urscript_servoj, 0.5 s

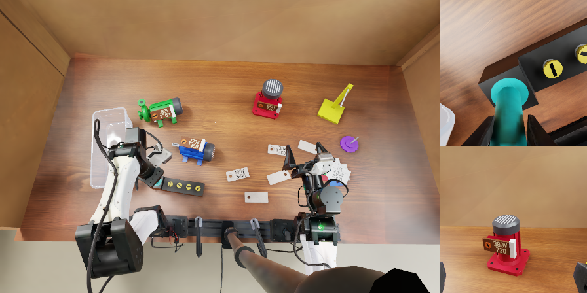R joints 0 1 2 1 -9 3, 242 -223 224, 99 15 3, 15 -99 -7, 95. L joints 10 66 41 -64 0 42, 159 277 95, 0 -1 -100, -53 -85 1, 21. Camera -37 23 930, 36 2 -93, 4 -100 -1
servoj([0.0064, 0.0096, 0.0316, 0.0091, -0.1604, 0.0607]) # right
rq_move(0) # right
servoj([0.1674, 1.1576, 0.7086, -1.1200, -0.0051, 0.7323]) # left
rq_move(197) # left

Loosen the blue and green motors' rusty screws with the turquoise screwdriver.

servoj([0.1636, 1.1420, 0.8313, -1.2548, -0.0065, 0.7314]) # left
rq_move(255) # left
